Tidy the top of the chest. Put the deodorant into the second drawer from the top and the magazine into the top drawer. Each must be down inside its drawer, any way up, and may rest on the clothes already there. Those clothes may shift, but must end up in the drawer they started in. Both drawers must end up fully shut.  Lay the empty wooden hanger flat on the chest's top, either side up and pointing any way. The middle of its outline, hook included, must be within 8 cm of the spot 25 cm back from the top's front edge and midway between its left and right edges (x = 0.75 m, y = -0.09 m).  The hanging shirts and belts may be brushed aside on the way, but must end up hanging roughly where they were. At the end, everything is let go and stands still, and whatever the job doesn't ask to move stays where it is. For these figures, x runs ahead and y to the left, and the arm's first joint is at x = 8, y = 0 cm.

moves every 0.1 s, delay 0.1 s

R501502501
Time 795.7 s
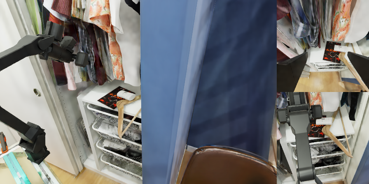C535 R430593451532562571591501459086

R502507503498498498500
R504515506496496496500
R506523509494494494500
R507530511493493493500
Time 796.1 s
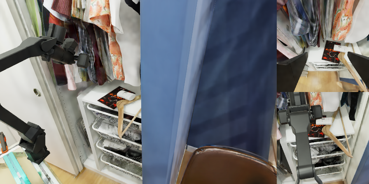C535 R431597452532564570592496462086

R508537512492491491500
R509543511491489490500
R510550510489487489500
R509554507488486488500
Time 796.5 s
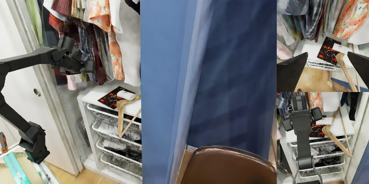C535 R435616456531569566595478478086

R507558503487485488500
R505561499487484488500
R503563494487483488500
R500564489487481487500
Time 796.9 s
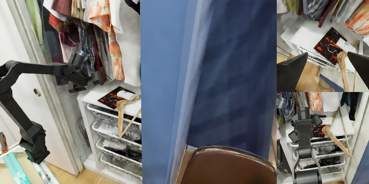C535 R437637456529575560593463501086

R498563484487481488500
R495560480487481488500
R491557475487480489500
R489553472487480490500
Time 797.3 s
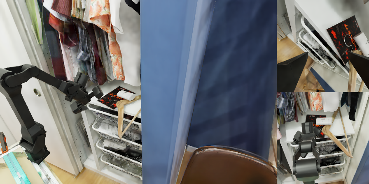C535 R436662448526580553581452533086

R487548469488481491500
R486542468489481491500
R485536468490482492500
R485531469491483493500
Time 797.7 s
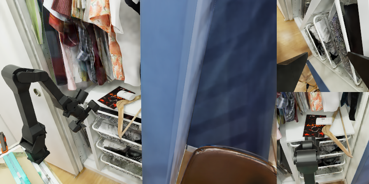C535 R430681434522586546560451564086

R485525471492485494500
R486520473493486495500
R487515477494488496500
R490511482496490497500
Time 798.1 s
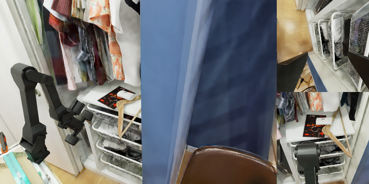C535 R425689424520589542544454577086

R492507487497493498500
R495504492498496499500
R497502497
hold
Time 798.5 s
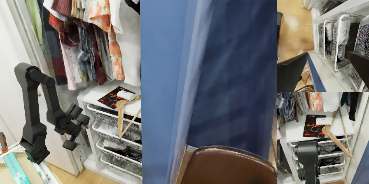C535 R423691419518590540537456582086

hold
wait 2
R502500503
R506503509501500499500
R512506518502500499500
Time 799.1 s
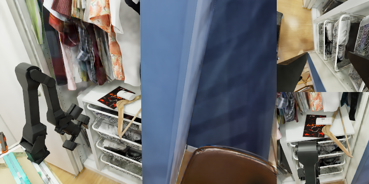C535 R423692419518590540537456582086

R517511527503500499500
R521516534504500499500
R523522538505499498500
R524528539505500498500
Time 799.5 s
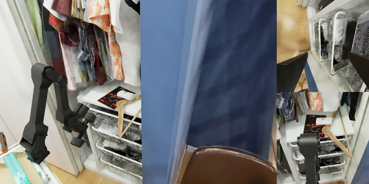C535 R430698430520588543536452580086

R523534538505500498500
R521540535505500498500
R519544530505500498500
R516545525504500498500
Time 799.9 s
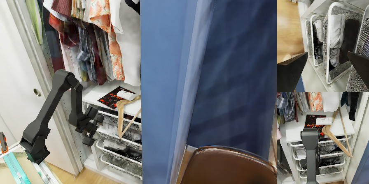C535 R438712444522584549534446577086

R513543520504500498500
R509539515504500498500
R505534509503500498500
R503526506503500499500
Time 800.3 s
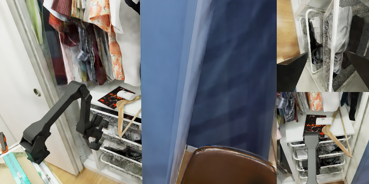C535 R442730451524581553533442574086

R502515504
R501505502
hold
hold
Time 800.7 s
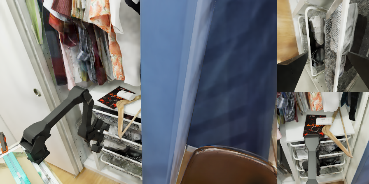C535 R443735452525580555533440573086

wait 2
R502505504
R504509508
R505511510
R504511509
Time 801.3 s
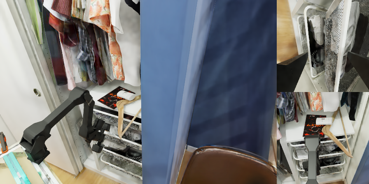C535 R444737454524580555533440573086

R504512508
R504511508
R500507500
R496503491498500500500
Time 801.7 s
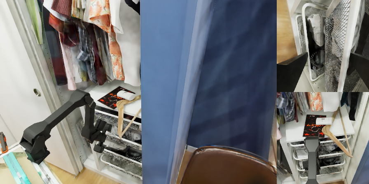C535 R445742457524580555533440573086

R494502486497500501500
R493503485497500501500
R494502486498500501500
R493503485498500501500
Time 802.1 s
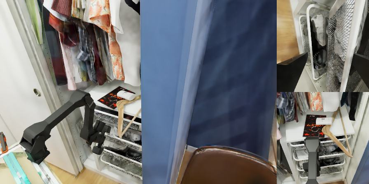C535 R443742453524581553533442574087

R494503485497500501500
R492504484497500502500
R493502484497500501500
R492502483496500501500
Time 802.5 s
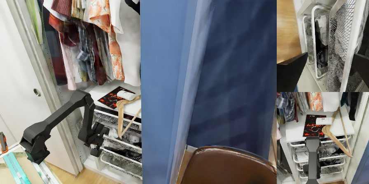C535 R441742448523582552534443575087

R492502482496500502500
R493501483496500502500
R492502483496500502500
R493501484496500501500
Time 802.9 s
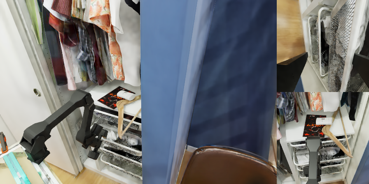C535 R438742443521585549535447577087

R493501484497500501500
R492501483496500502500
R495501489497500501500
R495501489497500501500
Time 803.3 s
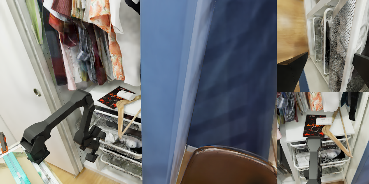C535 R436742437520587545535451579087

R494501487497500501500
R492501484497500502500
R492501484497500502500
R493500484497500501500
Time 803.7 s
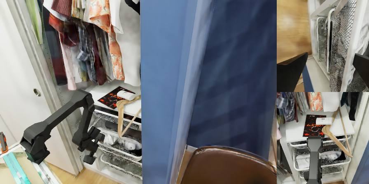C535 R434742433518589543536454581087

R493500484496500501500
R493500484496500502500
R493500485497500502500
R495500490
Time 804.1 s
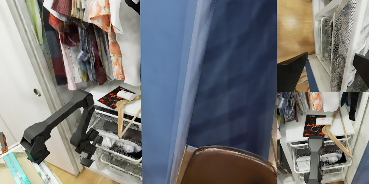C535 R432741427517591539537458583087

R496500489498500500500
R494500487497500501500
R493500485497500501500
R493501484496500502500
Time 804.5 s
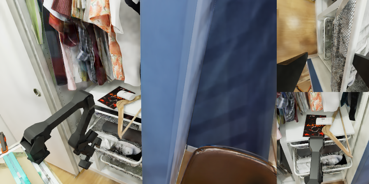C535 R430741423516592537537460584087

R493500484497500502500
R493500484497500502500
R492501484496500501500
R493500485496500501500
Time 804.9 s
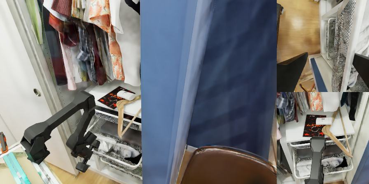C535 R428741417514593533538464585087

R495500490
R494501489
R494500488498500501500
R493500485496500502500
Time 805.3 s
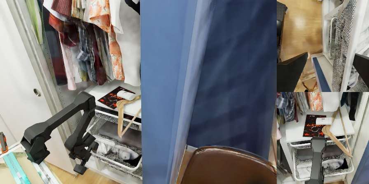C535 R426741413514594531538466586087

R493500484496500502500
R492500484497500502500
R492500484497500501500
R493500485497500501500
